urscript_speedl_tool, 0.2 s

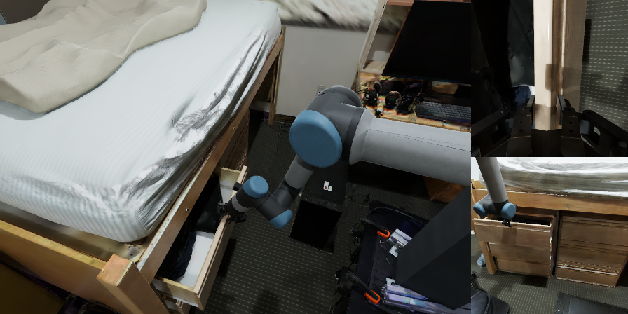R -42 892 553, -40 91 13, 86 42 -28, 27. Camera 419, 0 69 72, 100 0 0

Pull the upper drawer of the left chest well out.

speedl(in_tool([-0.001, 0.129, -0.060, 0.00, 0.00, 0.00]), a=5)
rq_move(186)
